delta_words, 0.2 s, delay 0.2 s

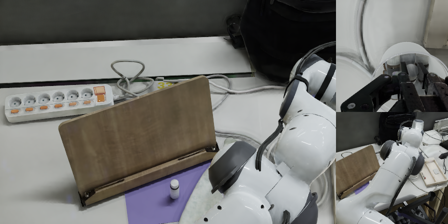R 436 1301 803, -5 100 0, -7 0 -100, 21. Camera 1365, 0 83 55, 100 0 0

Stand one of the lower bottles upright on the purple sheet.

R left 4 up 46 near 3 tipaway 0 close 21
